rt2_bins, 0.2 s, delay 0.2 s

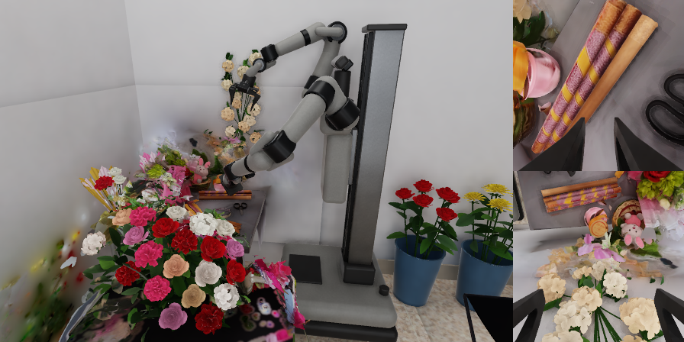R 395 -148 428, 29 0 -96, 96 0 29, 89. L 423 -28 67, 13 -67 -73, -60 54 -59, 23. Camera 131 1233 631, 13 -93 -34, -99 -14 0

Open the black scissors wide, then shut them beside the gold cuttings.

0 128 128 128 128 128 128 2 120 131 127 123 148 150 192
